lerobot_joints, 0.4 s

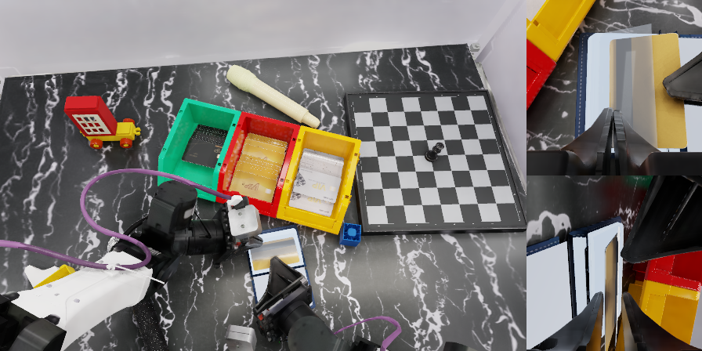R joints 59 104 21 58 20 -69, 267 -31 34, 73 56 -40, 44 7 90, 14. L joints -30 111 52 20 48 28, 318 -5 36, 9 -90 -42, -99 -12 5, 0. Camera 133 -8 753, 40 -2 -91, -7 -100 -1
{"right_j1.pos": 59.3, "right_j2.pos": 104.3, "right_j3.pos": 21.1, "right_j4.pos": 58.3, "right_j5.pos": 19.7, "right_j6.pos": -68.9, "right_grip.pos": 16, "left_j1.pos": -29.7, "left_j2.pos": 111.1, "left_j3.pos": 51.7, "left_j4.pos": 20.3, "left_j5.pos": 47.9, "left_j6.pos": 27.9, "left_grip.pos": 0}

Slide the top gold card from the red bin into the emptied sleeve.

{"right_j1.pos": 59.3, "right_j2.pos": 104.3, "right_j3.pos": 21.1, "right_j4.pos": 58.3, "right_j5.pos": 19.7, "right_j6.pos": -68.9, "right_grip.pos": 17, "left_j1.pos": -28.4, "left_j2.pos": 112.2, "left_j3.pos": 53.8, "left_j4.pos": 19.4, "left_j5.pos": 48.4, "left_j6.pos": 30.1, "left_grip.pos": 0}
